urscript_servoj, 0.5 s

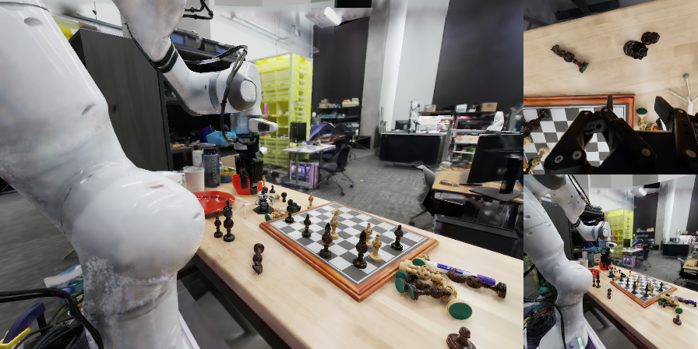R joints 12 -25 17 -148 7 124 35, 350 192 154, -1 -3 -100, 21 98 -3, 58. Camera -33 -309 361, 64 73 -25, 75 -66 -1
servoj([0.2016, -0.4386, 0.2984, -2.5804, 0.1208, 2.1665, 0.6123])
rq_move(80)

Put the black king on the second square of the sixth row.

servoj([0.2700, -0.5793, 0.3204, -2.6464, 0.1964, 2.1132, 0.6539])
rq_move(79)
